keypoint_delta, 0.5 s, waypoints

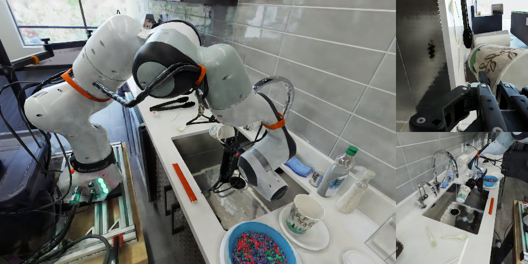R 142 511 699, -37 13 92, 4 -99 16, 10. Camera 774, 3 55 83, 100 -5 0

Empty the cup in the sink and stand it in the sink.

R446500542497415505499425487
